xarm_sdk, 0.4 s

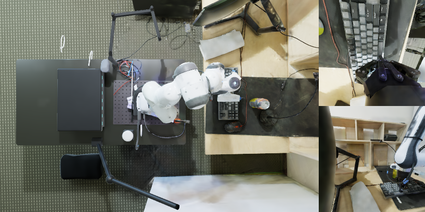R 418 110 40, 0 1 -100, -100 0 0, 0. Camera 4 -25 1945, 0 0 -100, 100 1 0
arm.set_servo_cartesian([418.2, 110.0, 40.3, -179.9, 0.4, -89.8])
arm.set_gripper_position(0)

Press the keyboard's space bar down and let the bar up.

arm.set_servo_cartesian([417.8, 107.4, 37.4, -179.8, 0.1, -89.7])
